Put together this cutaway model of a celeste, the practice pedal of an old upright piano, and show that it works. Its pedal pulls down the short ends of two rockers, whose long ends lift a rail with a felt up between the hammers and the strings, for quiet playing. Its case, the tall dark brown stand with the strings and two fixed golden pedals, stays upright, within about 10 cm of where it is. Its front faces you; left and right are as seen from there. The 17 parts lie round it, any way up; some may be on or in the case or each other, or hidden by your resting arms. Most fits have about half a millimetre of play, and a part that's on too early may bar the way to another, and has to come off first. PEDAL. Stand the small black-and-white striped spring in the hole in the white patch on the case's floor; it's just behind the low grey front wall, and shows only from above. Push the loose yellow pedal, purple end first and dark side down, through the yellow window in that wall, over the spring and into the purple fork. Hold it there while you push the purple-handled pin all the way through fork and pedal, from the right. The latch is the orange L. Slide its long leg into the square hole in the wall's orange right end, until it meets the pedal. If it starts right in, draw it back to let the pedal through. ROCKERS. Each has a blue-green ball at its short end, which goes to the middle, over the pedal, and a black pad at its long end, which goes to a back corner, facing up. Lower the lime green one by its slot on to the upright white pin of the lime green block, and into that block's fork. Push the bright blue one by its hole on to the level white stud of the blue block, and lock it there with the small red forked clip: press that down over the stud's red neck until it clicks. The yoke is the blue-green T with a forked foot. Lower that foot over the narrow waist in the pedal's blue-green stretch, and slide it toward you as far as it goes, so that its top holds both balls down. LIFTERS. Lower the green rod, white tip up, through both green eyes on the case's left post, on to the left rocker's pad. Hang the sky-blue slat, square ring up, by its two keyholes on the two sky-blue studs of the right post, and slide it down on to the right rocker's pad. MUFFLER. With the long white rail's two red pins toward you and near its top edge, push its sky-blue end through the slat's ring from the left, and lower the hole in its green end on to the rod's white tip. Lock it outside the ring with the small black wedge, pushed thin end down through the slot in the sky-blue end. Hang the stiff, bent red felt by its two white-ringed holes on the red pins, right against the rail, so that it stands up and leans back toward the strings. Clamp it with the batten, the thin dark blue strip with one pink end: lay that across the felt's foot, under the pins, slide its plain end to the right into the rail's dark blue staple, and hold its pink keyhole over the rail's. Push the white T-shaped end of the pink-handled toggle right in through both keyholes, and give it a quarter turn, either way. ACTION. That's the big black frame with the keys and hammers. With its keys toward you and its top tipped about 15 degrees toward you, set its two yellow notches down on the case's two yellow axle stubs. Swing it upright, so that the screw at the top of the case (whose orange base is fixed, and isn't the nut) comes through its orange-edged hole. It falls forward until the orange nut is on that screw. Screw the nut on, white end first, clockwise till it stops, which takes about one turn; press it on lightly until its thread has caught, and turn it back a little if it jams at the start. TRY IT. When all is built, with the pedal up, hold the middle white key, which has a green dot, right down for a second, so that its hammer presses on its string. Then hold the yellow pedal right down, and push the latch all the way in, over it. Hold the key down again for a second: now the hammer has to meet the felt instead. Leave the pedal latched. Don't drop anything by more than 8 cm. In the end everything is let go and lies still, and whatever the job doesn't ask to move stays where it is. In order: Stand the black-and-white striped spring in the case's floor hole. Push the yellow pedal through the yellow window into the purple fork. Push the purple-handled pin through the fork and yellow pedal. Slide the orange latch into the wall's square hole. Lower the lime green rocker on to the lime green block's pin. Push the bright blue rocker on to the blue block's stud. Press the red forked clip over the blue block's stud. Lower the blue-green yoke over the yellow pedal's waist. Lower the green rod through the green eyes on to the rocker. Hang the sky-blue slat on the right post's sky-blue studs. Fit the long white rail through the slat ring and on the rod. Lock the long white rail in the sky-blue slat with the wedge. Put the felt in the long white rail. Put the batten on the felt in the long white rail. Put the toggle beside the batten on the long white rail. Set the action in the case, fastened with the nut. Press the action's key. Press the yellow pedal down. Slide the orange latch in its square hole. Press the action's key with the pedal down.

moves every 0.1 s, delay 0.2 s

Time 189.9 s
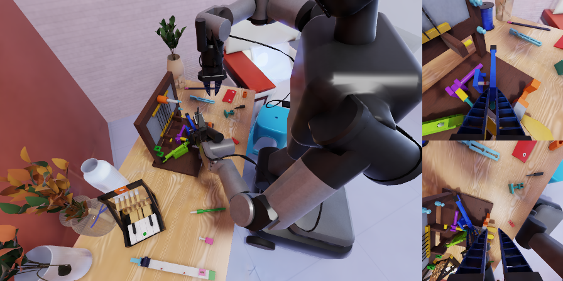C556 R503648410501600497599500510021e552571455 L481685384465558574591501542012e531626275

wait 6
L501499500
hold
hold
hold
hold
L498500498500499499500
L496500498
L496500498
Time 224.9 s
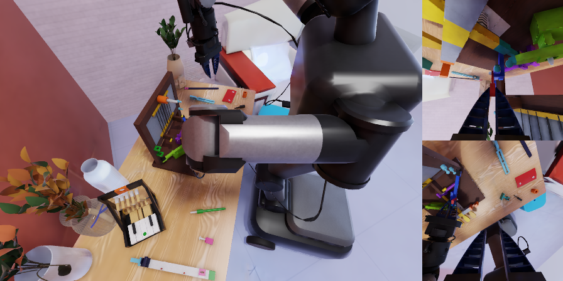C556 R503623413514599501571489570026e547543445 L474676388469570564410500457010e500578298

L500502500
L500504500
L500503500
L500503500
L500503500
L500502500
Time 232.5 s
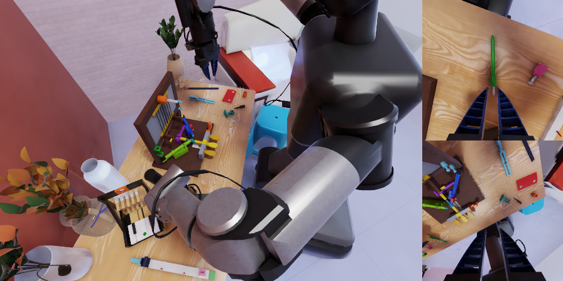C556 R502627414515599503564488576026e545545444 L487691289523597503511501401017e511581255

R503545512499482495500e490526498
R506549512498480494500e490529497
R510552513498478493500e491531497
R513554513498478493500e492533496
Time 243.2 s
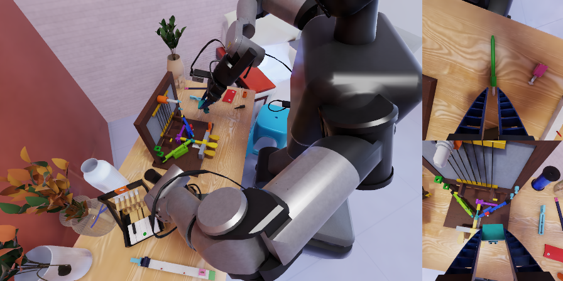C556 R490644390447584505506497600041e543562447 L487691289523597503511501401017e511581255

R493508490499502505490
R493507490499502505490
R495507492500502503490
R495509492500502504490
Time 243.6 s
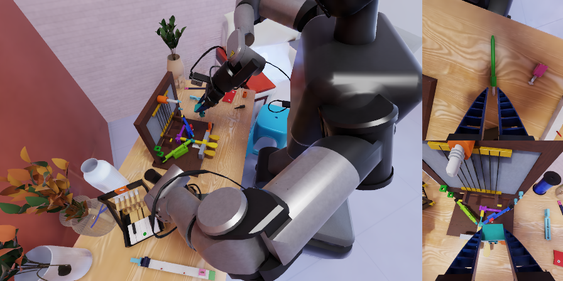C556 R486645386439579507510499600041e539567442 L487691289523597503511501401017e511581255

R493510493500503505490
R495513493501502504490
R493513493501502505490
R494513493501502505490
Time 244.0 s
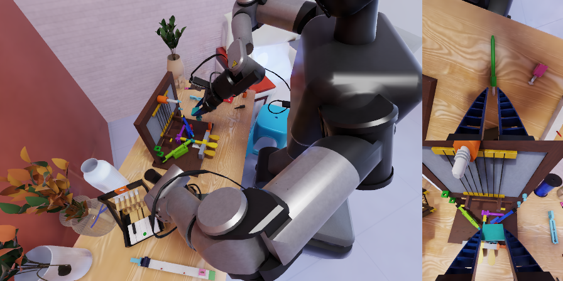C556 R483648383434574509514500599041e536572438 L487691289523597503511501401017e511581255

R495513493501502504490
R495514494501502504490
R495515496501502504490
R496516497501501504490
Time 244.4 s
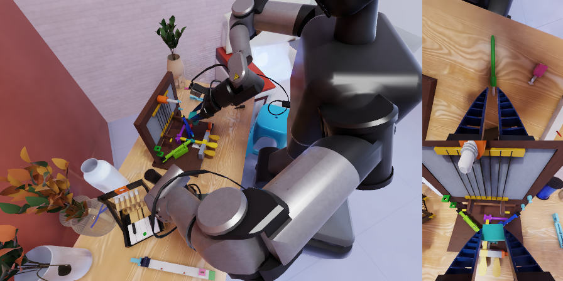C556 R480652380428569512517500599041e533578432 L487691289523597503511501401017e511581255

R495515497501501504490
R496516497501502504490
R496515497501502504490
R497515497501501503490
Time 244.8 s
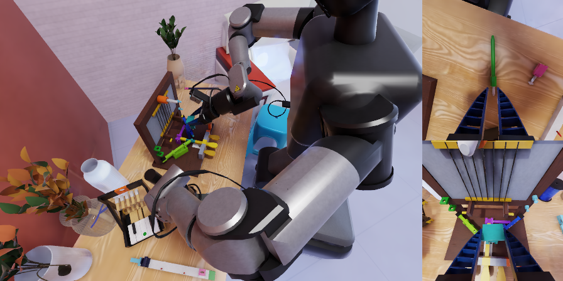C556 R477657378424564514519501598041e532583428 L487691289523597503511501401017e511581255

R498510498501501502490
R498510499501501502490
R497510498501501503490
R498511499501501502490
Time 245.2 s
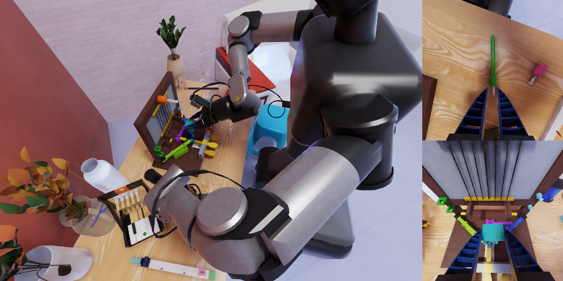C556 R475661377421560516521501598041e532588424 L487691289523597503511501401017e511581255

R498510498501501502490
R498509499501501502490
R499509499501501502490
R499508499
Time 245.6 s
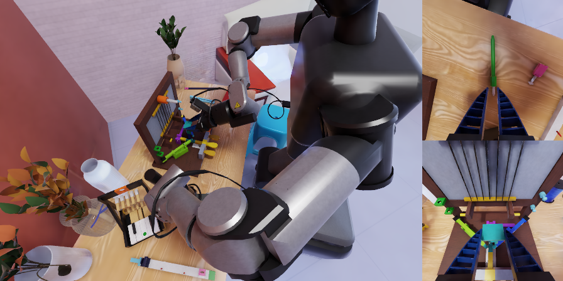C556 R473664376419556518522500598041e532591421 L487691289523597503511501401017e511581255

R499508499501500501490
R499506499501500502490
R500507498e505513499
R500507499500500501490e506513500
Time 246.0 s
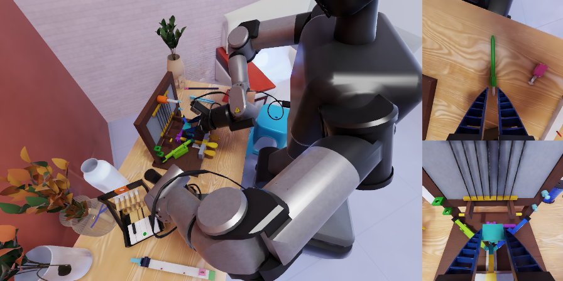C556 R472666376418554519523500597041e532594419 L487691289523597503511501401017e511581255

R500507500
R499506498500501501490
R499506498
R500506499501500502490
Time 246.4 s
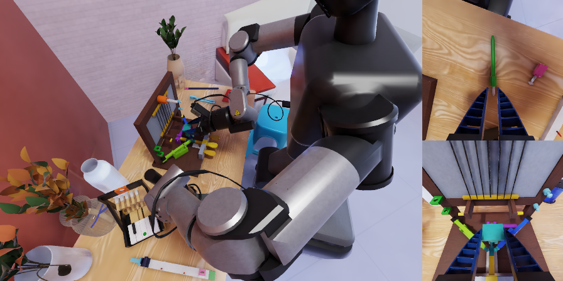C556 R472668376417553520523500597041e534597419 L487691289523597503511501401017e511581255

R499506499e506512498
R500507498501500501490e506512498
R500507499
R500504499
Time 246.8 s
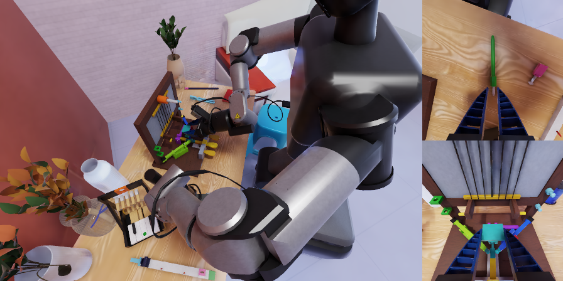C556 R471669375416550521524500597041e535600417 L487691289523597503511501401017e511581255

R500502499
R501502499
R501502499
R501502499
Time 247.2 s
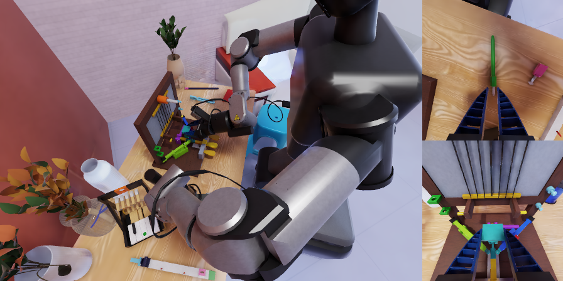C556 R471670375416550521524500597041e535602417 L487691289523597503511501401017e511581255

R501502499
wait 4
R500502500
R500504500
R501505500
R501505500
R500505500e506509500
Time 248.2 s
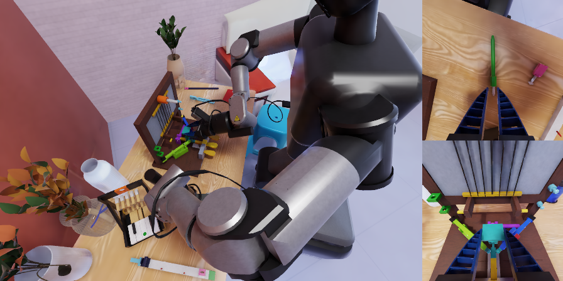C556 R471672375416550521524500597041e536602416 L487691289523597503511501401017e511581255

R500505500e506509501
R501505501
R500504501
R500504500
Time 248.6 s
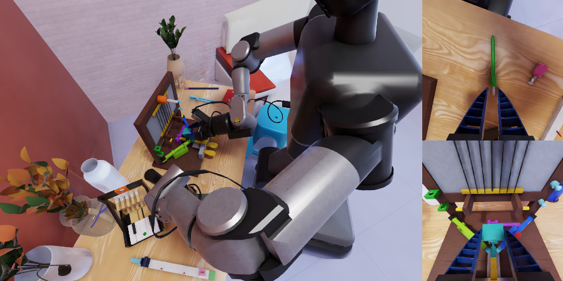C556 R471673375416550521524500597041e537605416 L487691289523597503511501401017e511581255

R500505500
R500505500
R500505500e506508500
R501503500e506508500
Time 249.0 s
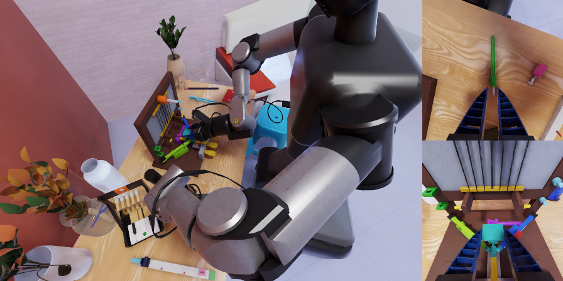C556 R471675375416550521524500597041e538606416 L487691289523597503511501401017e511581255

R501502501
hold
hold
hold
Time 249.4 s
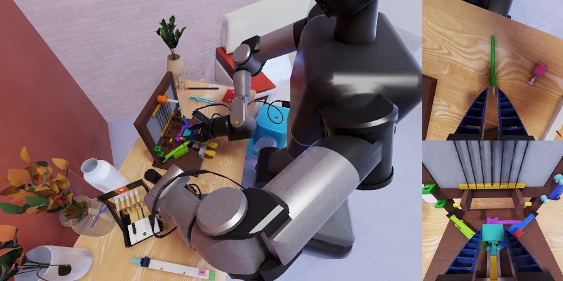C556 R471677375416550521524500597041e539608416 L487691289523597503511501401017e511581255

R499501501500501500490
R499503500
R500503499
R500502499
R500503500
R500503500
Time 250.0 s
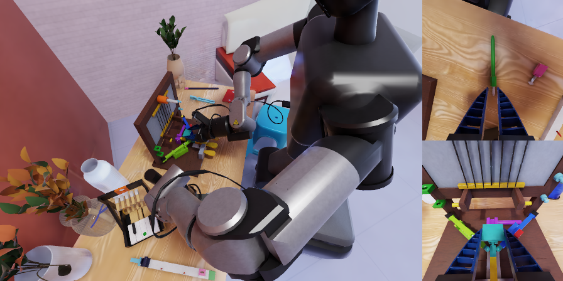C556 R471677375416550522525500597042e539608416 L487691289523597503511501401017e511581255

R501503500
R501503500
R501502500
Re504504501
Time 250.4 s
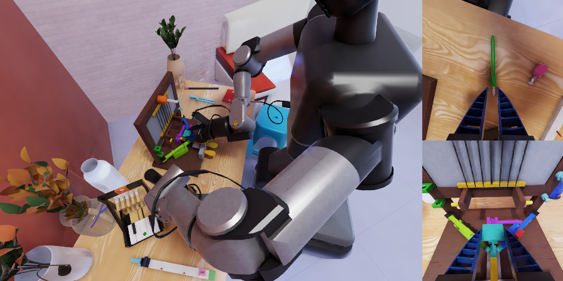C556 R471678375416550522525500597042e540609416 L487691289523597503511501401017e511581255

Re503504501
hold
hold
hold
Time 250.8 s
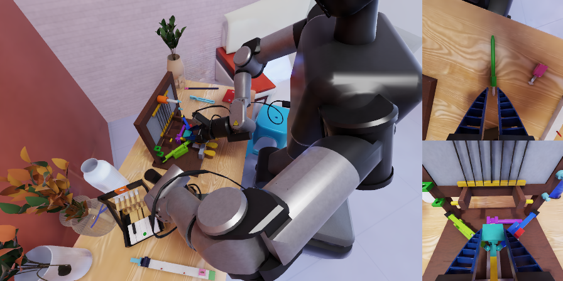C556 R471679375416550521525500597042e540610416 L487691289523597503511501401017e511581255

hold
R499502500
R499504500
R500505500
R501505500
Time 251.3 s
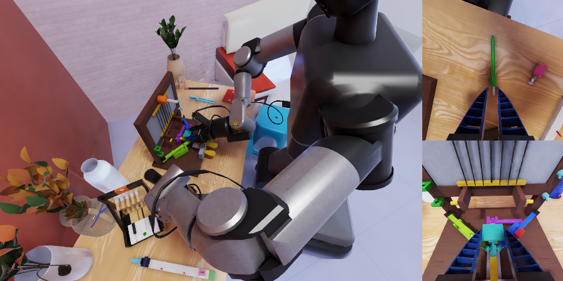C556 R471679375416550521525500597042e540610416 L487691289523597503511501401017e511581255

R501506500
R501506499
R502504499
R501502499
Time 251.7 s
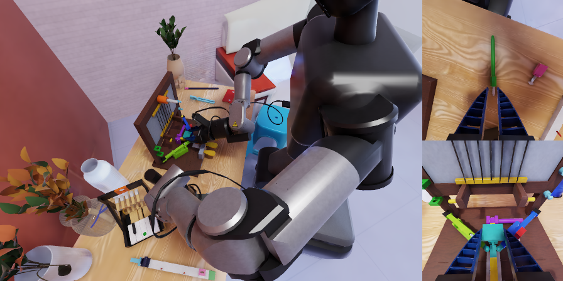C556 R470681375416550522525500597042e541610415 L487691289523597503511501401017e511581255

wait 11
R502500500
R504501499
R504501499
R504500500
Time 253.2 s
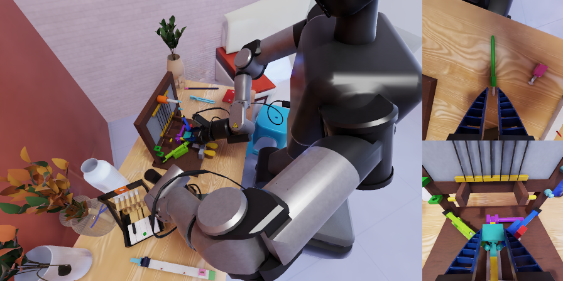C556 R471681375416550522525500597042e541611415 L487691289523597503511501401017e511581255

R504500500
R503500500
R503501500
R503500500
